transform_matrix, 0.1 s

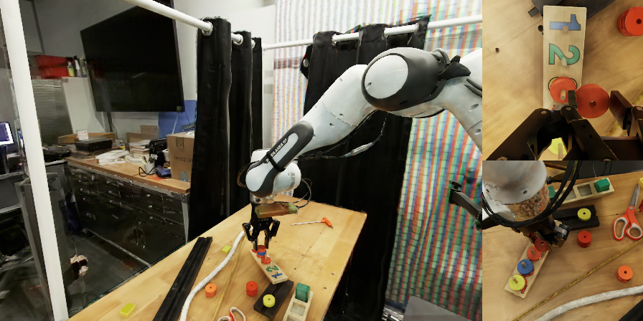R 624 -69 98, -6 11 -99, 39 92 8, 35. Camera 138 476 597, 70 -67 -24, -69 -72 -3
matrix: -0.918 0.391 -0.062 0.624 0.383 0.917 0.108 -0.069 0.099 0.075 -0.992 0.098; gripper: 0.035

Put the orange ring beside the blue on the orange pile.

matrix: -0.913 0.404 -0.051 0.632 0.400 0.913 0.077 -0.031 0.078 0.050 -0.996 0.101; gripper: 0.000
